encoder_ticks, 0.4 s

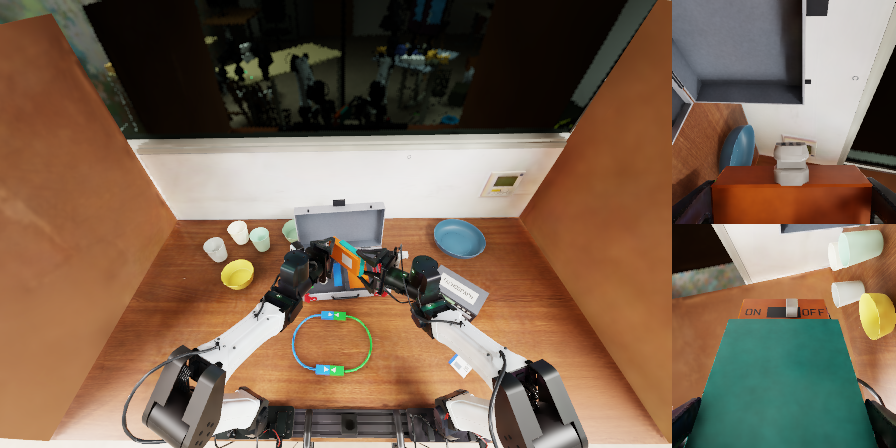R joints 17 75 38 30 -39 97, 340 -30 265, 54 84 -9, -21 4 -98, 71. L joints -25 78 45 21 4 -92, 396 51 256, 85 -48 -21, 21 -4 98, 64. Camera -75 20 878, 68 2 -74, 1 -100 -2
2242,2896,2482,2390,1602,3146,71,1760,2933,2565,2291,2096,1000,64

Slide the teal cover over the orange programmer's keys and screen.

2248,2897,2482,2392,1616,3146,30,1761,2937,2569,2291,2102,1001,23
